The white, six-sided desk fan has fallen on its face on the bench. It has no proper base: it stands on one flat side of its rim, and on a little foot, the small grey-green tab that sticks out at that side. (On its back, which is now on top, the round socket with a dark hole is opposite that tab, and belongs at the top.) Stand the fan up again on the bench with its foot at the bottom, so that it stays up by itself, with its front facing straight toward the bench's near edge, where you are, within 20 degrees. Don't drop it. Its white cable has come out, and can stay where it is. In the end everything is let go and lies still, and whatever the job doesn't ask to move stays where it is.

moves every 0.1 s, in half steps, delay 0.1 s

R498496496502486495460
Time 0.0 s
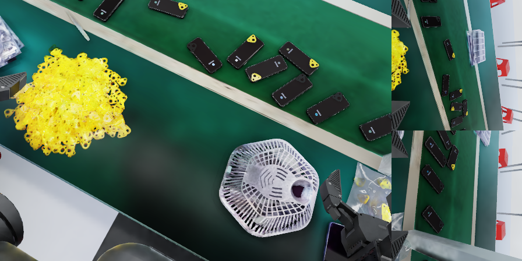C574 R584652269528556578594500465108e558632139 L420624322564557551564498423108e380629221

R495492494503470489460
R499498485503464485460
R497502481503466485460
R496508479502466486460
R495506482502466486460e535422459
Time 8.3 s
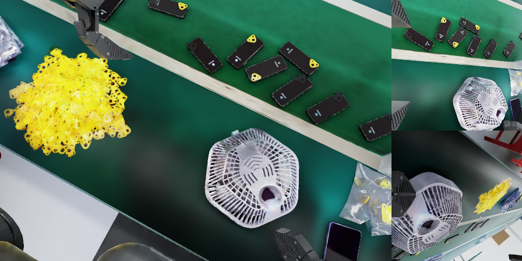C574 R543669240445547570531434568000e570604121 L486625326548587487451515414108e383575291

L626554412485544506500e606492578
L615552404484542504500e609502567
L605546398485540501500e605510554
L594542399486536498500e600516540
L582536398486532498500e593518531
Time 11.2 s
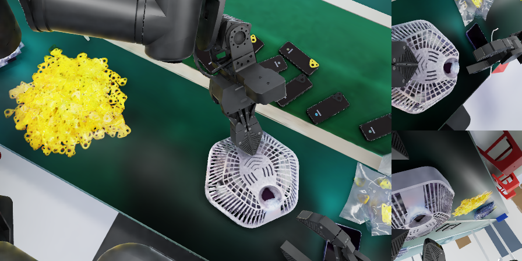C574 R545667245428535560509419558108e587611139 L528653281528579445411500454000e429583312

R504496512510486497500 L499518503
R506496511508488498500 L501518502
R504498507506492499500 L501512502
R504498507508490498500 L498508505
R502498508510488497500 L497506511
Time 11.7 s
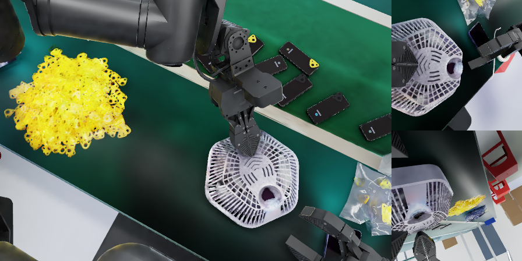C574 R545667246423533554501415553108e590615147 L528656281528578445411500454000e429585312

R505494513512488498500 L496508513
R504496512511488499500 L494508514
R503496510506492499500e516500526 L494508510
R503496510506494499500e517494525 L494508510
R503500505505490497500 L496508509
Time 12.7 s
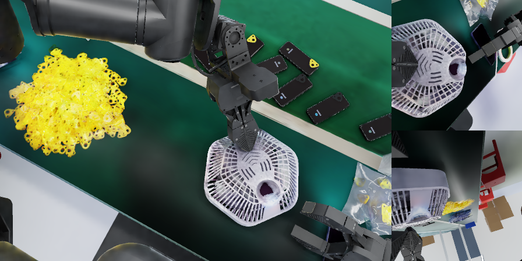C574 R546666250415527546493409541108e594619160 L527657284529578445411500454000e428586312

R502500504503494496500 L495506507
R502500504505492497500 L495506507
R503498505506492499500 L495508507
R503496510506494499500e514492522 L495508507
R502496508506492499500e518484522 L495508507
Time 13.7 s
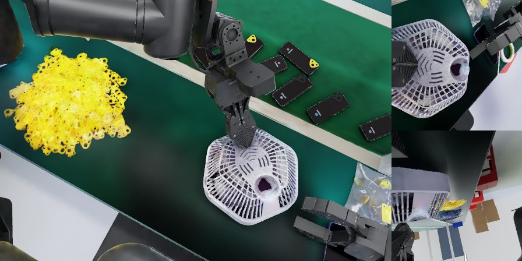C574 R547665252412527539486407533108e598616168 L527658286529578445411500454000e428586312

L497506504
L496506505
L497504504
L496504502
L496504502
L496504502
L498504501
L498504501
L498504501
L498504501
L498504501
L498504501
R477506508 L498504501
R453512513500502500500 L498504501
R440512515 L498504501
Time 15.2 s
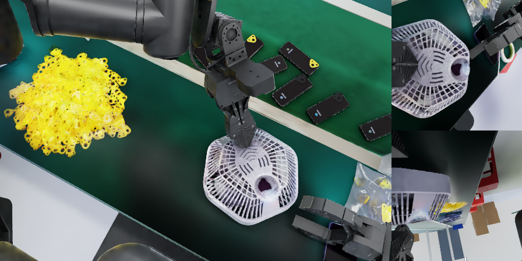C574 R544666254413528540485407533108e599616169 L527658286529578445411500454000e428586311

R446510513e498504505 L498504501
R458506515e503500510 L498504501
R477502508 L498504501
R481502507 L498504501
R480502510 L498504501
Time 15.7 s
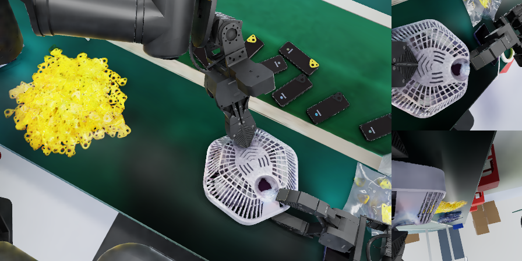C574 R535668257412528539486407533108e598617169 L527658286529578445411500454000e428586311

R478500509 L498504501
R481500507 L498504501
R483500507 L498504501
R483502507 L498504501
R483502507e502500508 L498504501
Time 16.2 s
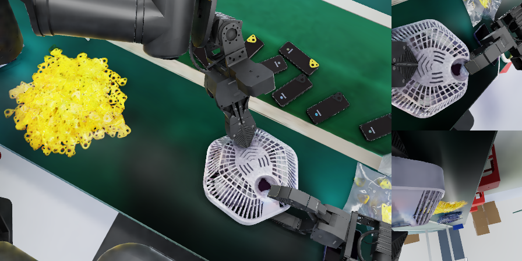C574 R531669258412528539486407533108e597618170 L527658286529578445411500454000e428586311

R488500506e504498507 L498504501
R494498501 L498504501
L498504501
L498504501
L498504501
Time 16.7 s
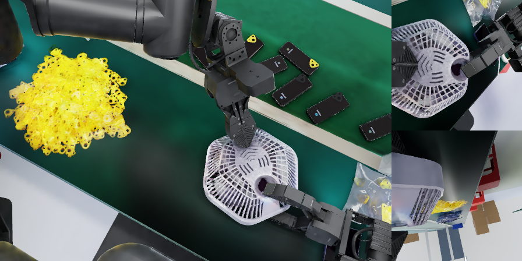C574 R530669259412527539486407533108e597618170 L527658286529578445411500454000e428586311

L498504501
L498504501
L498504501
L498504501
L498504501
L498504501
L498504501
L498504501
L498504501
R500500500500500500460 L493494504
R500500500500500500460 L488484506
R501498502501500502460 L489482506
R499498503501500502460 L493476504501498497500
R499500503500500500460 L491472505
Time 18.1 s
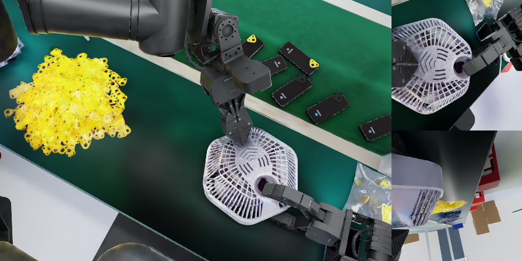C574 R530669259412527539486407533105e598618170 L524657287528579446412499453000e425585311

R498500501 L496474505
R498488501492506497490 L497476504499496498500
R496476500484510495490 L493476504499494498500
R496474493481510494490 L492476506499494498500
R494474492484510495490 L496478505501494497500
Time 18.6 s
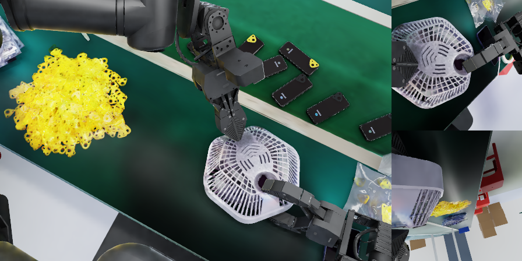C574 R529666260416534542485411542105e600613167 L521653289530579446414499450000e421583311

R494472492485510497490 L497480504501494497500
R492468493483510498490 L496478502498494496500
R493474495487506498490 L499482503
R493472495487506498490 L497482504501496497500
R493466499483510498490 L496480505501494497500
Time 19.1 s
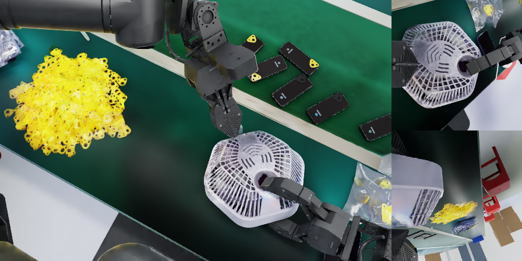C574 R529661259421543544486418556105e604602161 L519651290533579448416499445000e416582310

R493466499483512498490 L496480505501494497500
R490464498481512499490 L494480505499492498500
R488462499476514497490 L493478504498492496500
R491470500486508498490 L496482505501494497500
R488472499486508498490 L496482505501494497500
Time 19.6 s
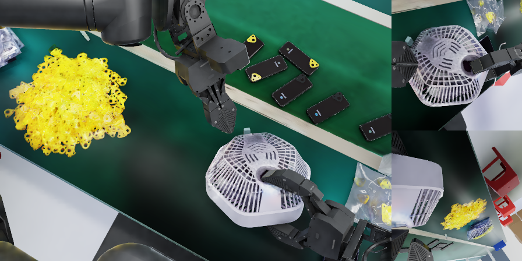C574 R528654259428553544491430571105e607591159 L516648292537578450420499440000e411581309

R493472504477516499490 L493478504501492497500
R491464505475516500490 L490476507499490498500
R490464507475514500490 L491476505498490496500
R492466511475516500490 L492478506500490496500
R494468510476516501490 L490478507501490497500
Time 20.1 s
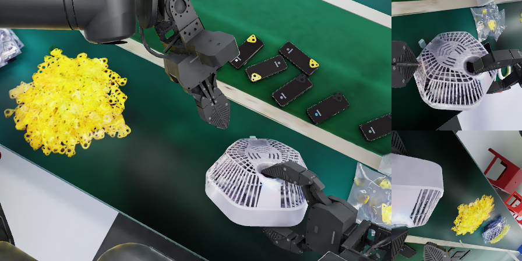C574 R527650260435565539504451587105e608586160 L513645293542578453426499433000e405579307

R494470510477516503490 L492476506501490497500
R494470514477516503490 L492476506501490497500
R494474514478514505490 L491476505501492497500
R495474516480514506490 L491478505500492496500
R497478515488510504490 L496482505500494496500
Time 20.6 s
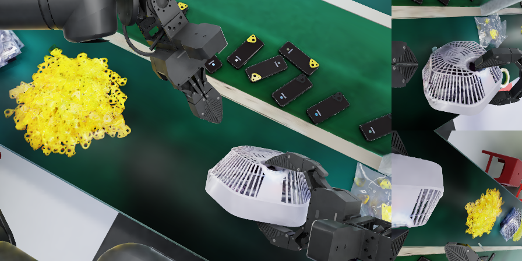C574 R527647261438572531519475595105e608591163 L510642295546578457432500426000e400578304

R497480515490508503490 L497484504499494498500
R499486512487510505490 L497482504499494498500
R498484513489510506490 L496482505501494497500
R498486510495506503490 L498484501
R501488511495504503490 L500484500501498497500
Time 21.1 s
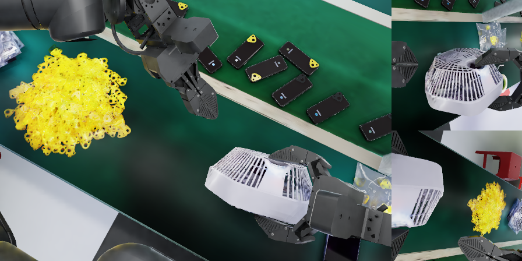C574 R528645263439574528528487595105e608598169 L508641296548577459436499423000e396578302

R500490509491506505490 L499484503501496497500
R501492511491508505490 L497484504
R501492511493506504490 L498486501501496497500
R501492511493506504490 L500486500
R500492509493506504490 L502488499
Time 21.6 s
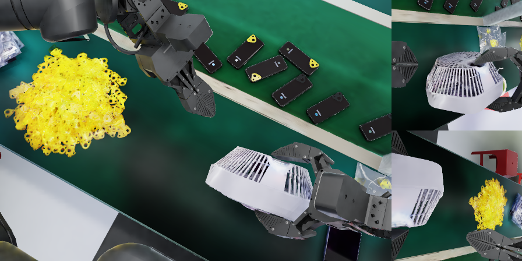C574 R528645264438574525534497594105e607602173 L506639297550577461439499421000e394578301

R502494508491506505490 L504488500
R502494508491506505490 L504490498
R502494508491508505490 L504490498
R500494509493506504490 L504490498
R504494512494506505490 L504490500
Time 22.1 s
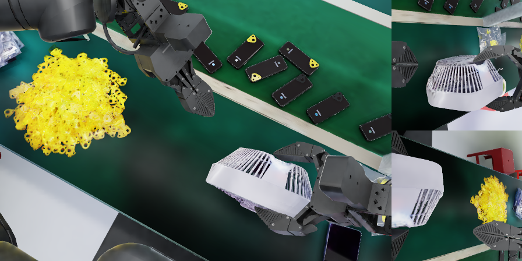C574 R529645265437574521540508591105e606605177 L507639297550577461439500421000e394578301

R503494510494506505490 L503494501
R503496505493506504490
R503494510493506504490
R503494510494506505490
R503494510496506505490
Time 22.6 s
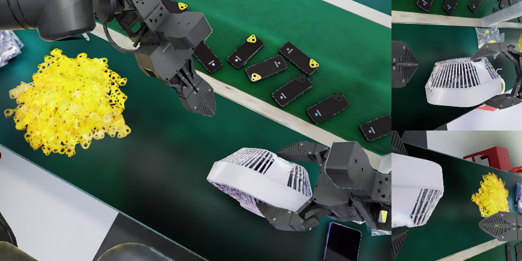C574 R530646266435574519544517588105e606607180 L507638297551577461439500421000e394578301

R501496506
R500494504
R500492504
R500494504
R500494504
R499494503
R499496503
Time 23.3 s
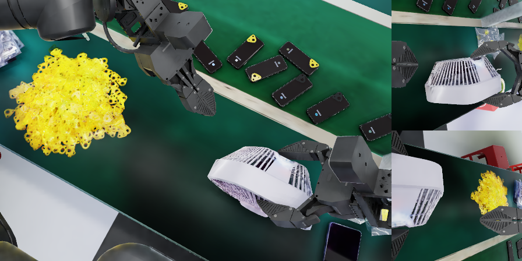C574 R530645266435573519546518587105e605608181 L507638297551577461439500421000e394577301

hold
hold
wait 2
R500506500
R500512500
R499516498
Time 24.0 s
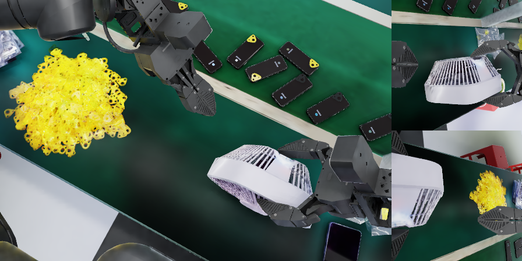C574 R530645267434573520545517588105e605608181 L507638297551577461439500421000e394577301

R500516496
R501514497
R504510498
R504506498
R502504499
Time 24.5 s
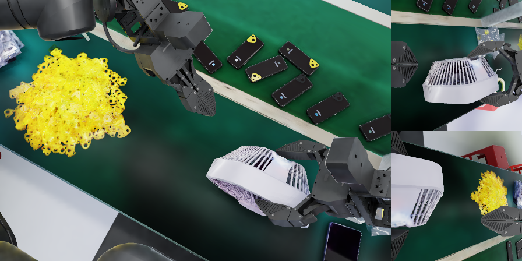C574 R530647267434573519545518588105e605608180 L507638297551577461439500421000e394577301

R502504499
R502504499
hold
hold
hold
R502502499500500500514
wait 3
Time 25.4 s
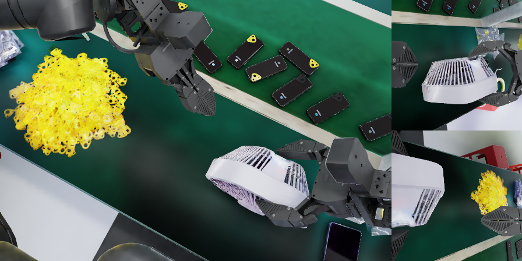C574 R530647267434573520545517588107e605608180 L507638297551577461439500421000e394577301

hold
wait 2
R505480497
R512458496
R518444500
R521446498
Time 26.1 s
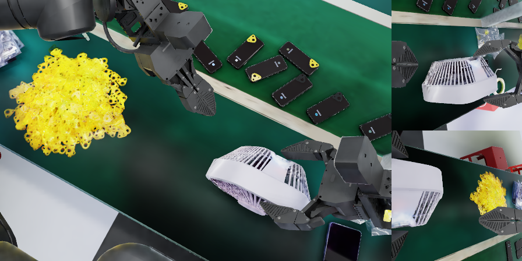C574 R532642265434573519545519587108e606605180 L507638297551577461439500421000e394577301

R527448495
R531452495
R534454496
R533454494
R533452494
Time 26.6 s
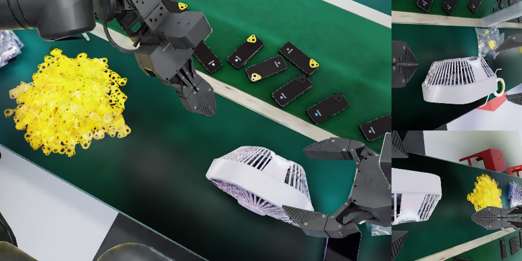C574 R539630263434573519545518587108e609599178 L507638297551577461439500421000e394577301

R534452496
R520470499
R507488501
hold
hold
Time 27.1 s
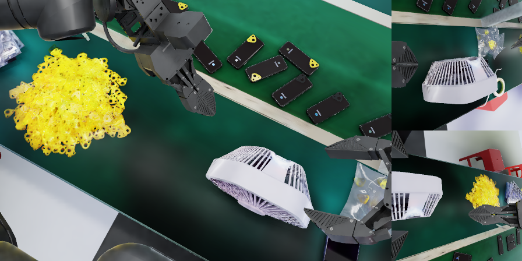C574 R543625263435573519546518587108e610594176 L507638297551577461439500421000e394577301

hold
hold
hold
hold
hold
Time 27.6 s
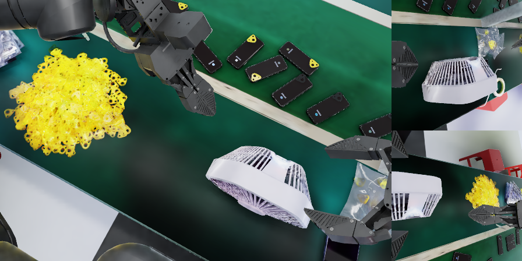C574 R543624263434573519545518587108e610594176 L507638297551577461439500421000e394577301

hold
hold
hold
hold
hold
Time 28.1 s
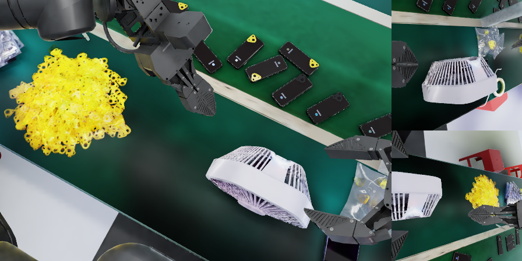C574 R543624262434573519545518587108e610594176 L507638297551577461439500421000e394577301

hold
hold
